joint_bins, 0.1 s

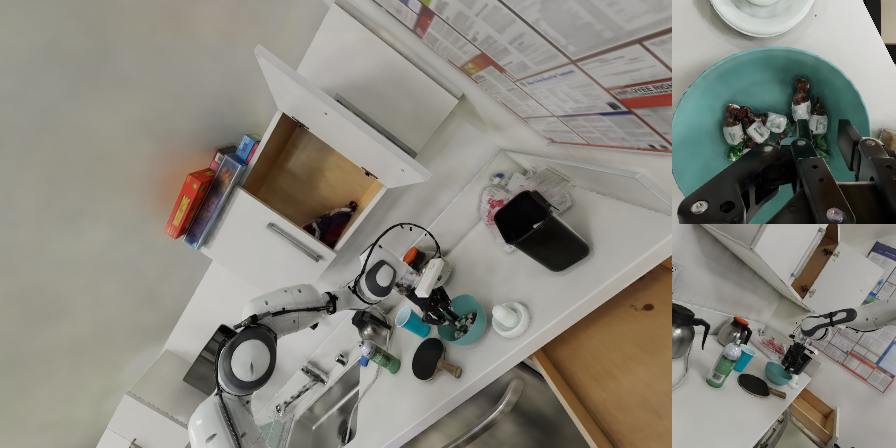R joints 0 27 -4 -105 -1 125 -87, 604 -42 96, -14 -4 -99, -98 13 14, 26. Camera 106 -659 637, 66 74 -9, 38 -43 -82

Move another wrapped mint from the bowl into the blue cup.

128 128 128 128 127 127 128 73
